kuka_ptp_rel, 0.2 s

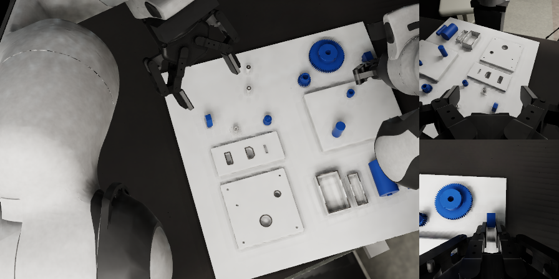R joints -27 25 -2 -153 -26 203 -41, 455 -411 33, 42 -5 -90, -10 -99 0, 12. L joints -19 53 -10 -67 -21 84 97, 498 -123 136, -69 -18 -70, -26 97 0, 85. Camera 168 33 1017, 28 -13 -95, -42 -91 0

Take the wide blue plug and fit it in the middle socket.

R: PTP_REL {A1 -1.28, A2 -2.16, A3 1.14, A4 -0.43, A5 -1.18, A6 -1.77, A7 1.01}
R: GRIP(0.0)
L: PTP_REL {A1 -0.06, A2 -0.15, A3 0.13, A4 -0.15, A5 -0.03, A6 0.05, A7 0.05}
